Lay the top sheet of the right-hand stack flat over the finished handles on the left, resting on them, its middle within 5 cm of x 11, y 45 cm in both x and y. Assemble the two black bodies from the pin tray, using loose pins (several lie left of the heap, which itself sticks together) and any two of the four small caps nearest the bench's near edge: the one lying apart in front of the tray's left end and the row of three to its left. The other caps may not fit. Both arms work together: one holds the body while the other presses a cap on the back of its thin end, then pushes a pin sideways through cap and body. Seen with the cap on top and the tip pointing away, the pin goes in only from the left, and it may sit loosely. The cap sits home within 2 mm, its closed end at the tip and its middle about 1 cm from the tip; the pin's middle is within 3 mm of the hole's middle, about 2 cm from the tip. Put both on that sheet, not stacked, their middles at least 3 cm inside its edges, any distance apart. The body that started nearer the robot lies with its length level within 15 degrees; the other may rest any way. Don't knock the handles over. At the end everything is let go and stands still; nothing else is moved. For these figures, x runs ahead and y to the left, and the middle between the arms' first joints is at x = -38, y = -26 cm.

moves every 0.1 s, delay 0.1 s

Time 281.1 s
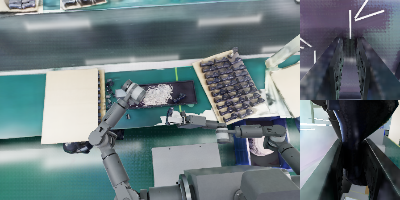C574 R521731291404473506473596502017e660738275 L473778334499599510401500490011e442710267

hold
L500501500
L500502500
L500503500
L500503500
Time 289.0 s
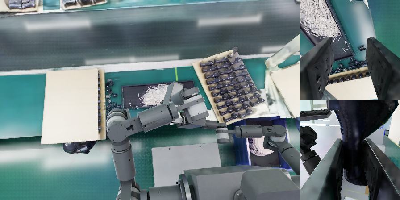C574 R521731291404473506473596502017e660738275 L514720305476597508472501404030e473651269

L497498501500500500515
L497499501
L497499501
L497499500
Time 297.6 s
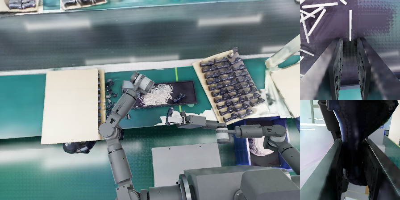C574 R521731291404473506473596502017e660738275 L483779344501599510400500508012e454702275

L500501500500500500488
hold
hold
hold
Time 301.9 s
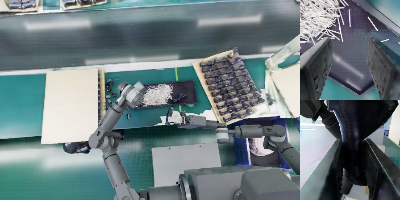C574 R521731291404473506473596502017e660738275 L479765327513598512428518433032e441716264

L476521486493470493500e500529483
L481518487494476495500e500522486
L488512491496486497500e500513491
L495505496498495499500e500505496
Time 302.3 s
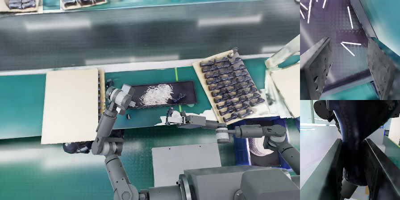C574 R521731291404473506473596502017e660738275 L470773323518598509462516409032e441727258

hold
hold
hold
hold
L500500500496477498468
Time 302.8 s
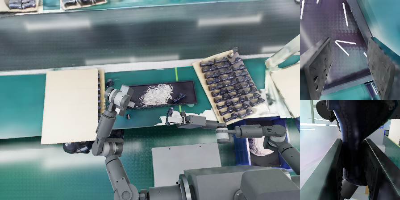C574 R521731291404473506473596502017e660738275 L470773322519598509464515408032e441728257

L500500500492455495468
L500501500491450495490
L500501500490451495500
L501500500490451495500
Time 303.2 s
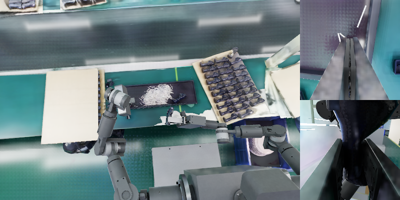C574 R521731291404473506473596502017e660738275 L470773322519598509527504404000e443730257

L501500500490450495500
L501500500491450495500
L500500500491450496500
L500501500490451496500
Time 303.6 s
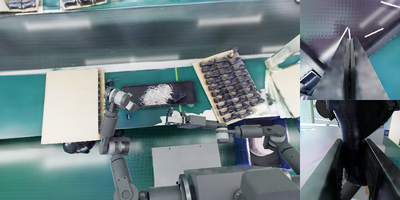C574 R521731291404473506473596502017e660738275 L470773322519598509587488451000e448733258

L501500500490451495500
L501500500491450495500
L500500500491450495500
L500501499490450495500
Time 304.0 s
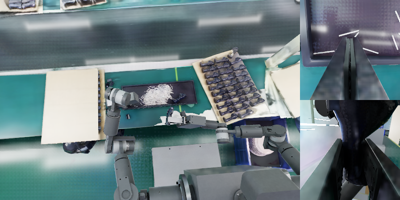C574 R521731291404473506473596502017e660738275 L470773322519598510594479528000e453735259

L501500500490450495500
L501500500491450495500
L501500500491450495500
L501500500490450495500
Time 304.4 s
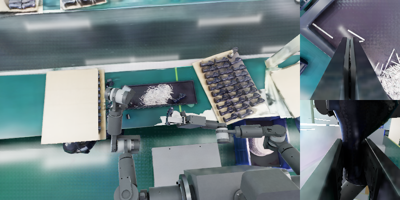C574 R521731291404473506473596502017e660738275 L470773322519598510545483588000e459737261

L501500500490451495500
L500500500490450495500
L500500500491450496500
L501500500495473498500
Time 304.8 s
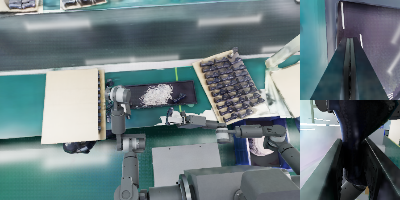C574 R521731291404473506473596502017e660738275 L470774322519598509469497595000e466738262

L501500500499495499500
hold
hold
hold
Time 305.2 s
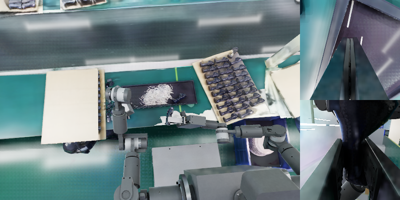C574 R521731291404473506473596502017e660738275 L470774322518598509455500589000e469739263

hold
L501502500
L501503500
L501503500
L501503500
L501503500
L501503500
L501502500
L501502500
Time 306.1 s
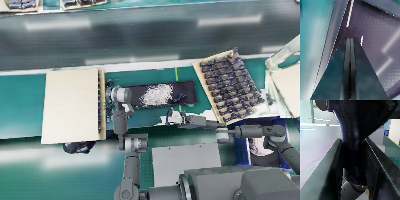C574 R521731291404473506473596502017e660738275 L470775322519598509455500589000e469739262

L501503500
L500503500
L500502500
L500502500
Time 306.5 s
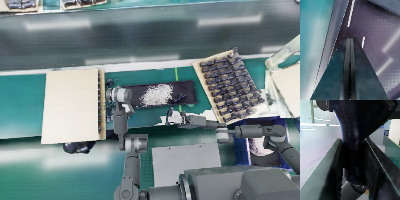C574 R521731291404473506473596502017e660738275 L471776322519598509455500590000e469740262

L500503500
L500503500
L500502500
hold
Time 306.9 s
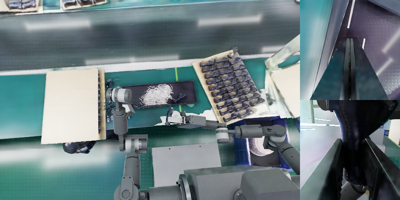C574 R521731291404473506473596502017e660738275 L471777322519598509455500590000e469740261

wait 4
L500502500
L500503500
L500502500
L500502500
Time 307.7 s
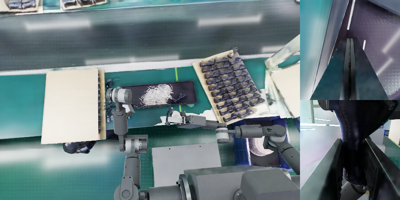C574 R521731291404473506473596502017e660738275 L471778322519598509455500590000e469740261

hold
L499502500
L499502500
L500502499
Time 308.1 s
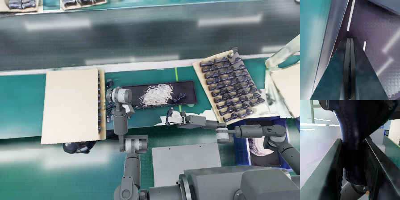C574 R521731291404473506473596502017e660738275 L471778322519598509456500590000e469741261

L500502499
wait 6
L499501500
L498501499
L498501499
L499501499
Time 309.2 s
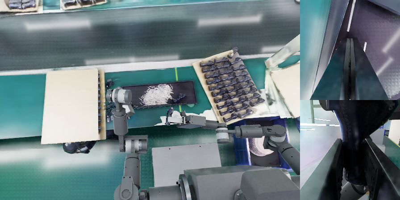C574 R521731291404473506473596502017e660738275 L471779322519598510456500590000e469741260

L498501499
L497501498
L497501498
L498501498
L498501499
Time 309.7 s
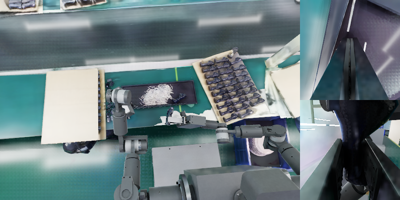C574 R521731291404473506473596502017e660738275 L471779322520597510456499590000e469741260

L498501500
hold
L498501499
L499501499
hold
L498501499
L498501499
hold
hold
L498501500
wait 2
L499500499
L499499499
L498498499
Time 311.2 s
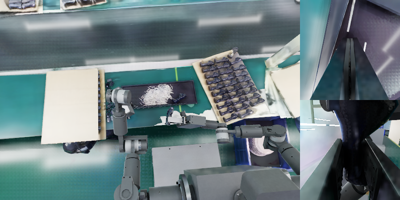C574 R521731291404473506473596502017e660738275 L471779322520597510456499590000e469741260

L499498499
hold
hold
hold
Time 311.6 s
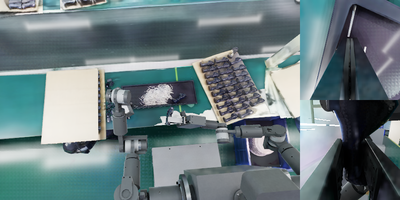C574 R521731291404473506473596502017e660738275 L470779321519598510456500590000e468741260

hold
L498500500500499500500
L497500501500498500500
L498500502500497500500
L499500502500497500500
L499500502500497500500
L499500502
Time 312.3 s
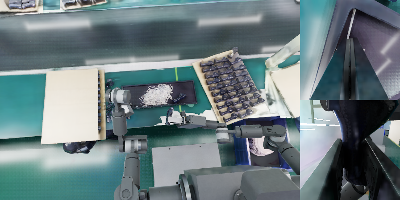C574 R521731291404473506473596502017e660738275 L469779321519598510452500588000e468741260

L499500502500497500500
L499500503500496500500
L498500503500497500500
L498500503500497500500
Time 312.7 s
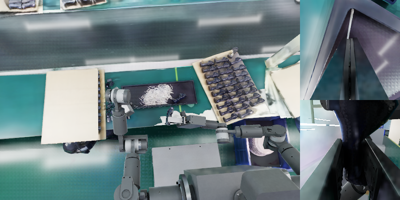C574 R521731291404473506473596502017e660738275 L469779322518598510448501586000e469741261

L499500502500497501500
L499500502500497501500
L499500502500496500500
L499499502501496500500
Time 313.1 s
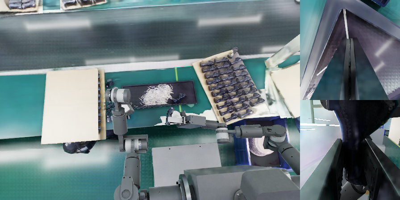C574 R521731291404473506473596502017e660738275 L468779323517598512444500583000e469741261

L499500502
hold
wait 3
L500499501499499500500
L501498502499497500500
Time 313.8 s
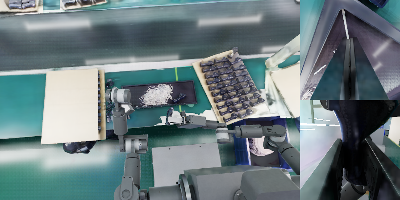C574 R521731291404473506473596502017e660738275 L467779324517598512442500581000e469741261

L502499502499497501500
L502499502499497501500
L501499501
L500499501500499500514
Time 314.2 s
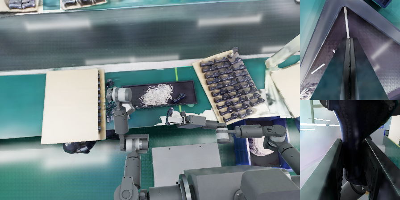C574 R521731291404473506473596502017e660738275 L468779324515598511438501579000e470740261

L500500500500499500510
hold
hold
hold
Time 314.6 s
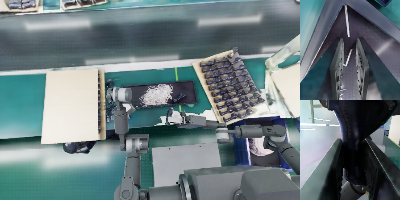C574 R521731291404473506473596502017e660738275 L468779324515598511438501578011e470740262

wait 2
L500500500500499501500
L499500499499498501500
L499500498498498501500
L498500498499498502500
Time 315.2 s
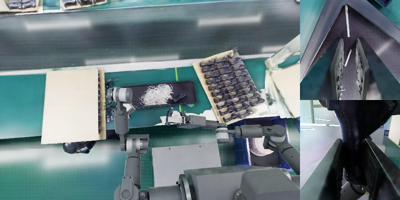C574 R521731291404473506473596502017e660738275 L468779324514598511437501577011e471740262

L498500498499497502500
L498500498499497501500
L498500498499497501500
L499500498499497502500
